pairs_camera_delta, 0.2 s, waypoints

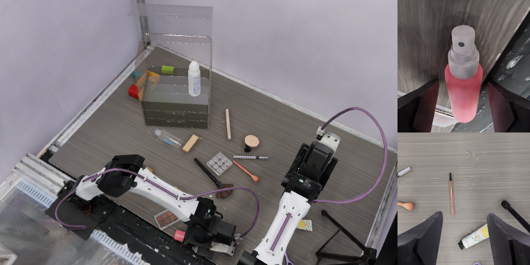R 328 113 1104, 41 -20 89, 85 44 -29, 51. L -25 345 1210, -1 54 84, -30 80 -52, 56. Camera 1215, 0 -54 -84

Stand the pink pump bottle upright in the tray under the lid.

R: position x=+0 y=+0 z=+0 rotation rx=+0.1 ry=+0.0 rz=+0.0 grip=+1 | L: position x=+1 y=+0 z=-1 rotation rx=+0.2 ry=+0.4 rz=-0.3 grip=-40
